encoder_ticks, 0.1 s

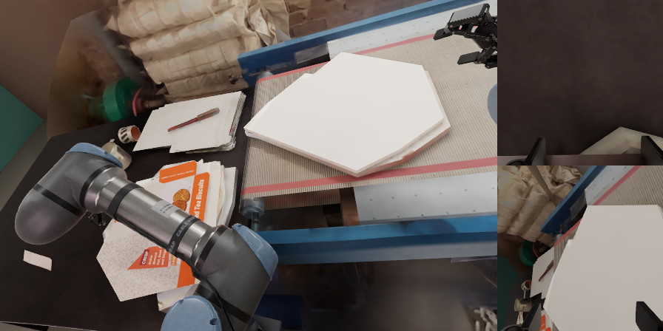R joints -74 -111 -113 8 126 46, 641 -103 440, 48 74 -48, 5 -57 -82, 88. L joints -15 -157 -54 -59 90 -8, 346 1068 54, 0 0 -100, 99 -13 0, 87. Camera -7 5 899, 53 44 -73, 26 -90 -35
1203,783,764,2141,3476,2577,88,1874,257,1438,1374,3074,1956,87

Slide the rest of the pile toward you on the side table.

1203,783,764,2141,3476,2577,88,1870,288,1372,1408,3073,1953,88
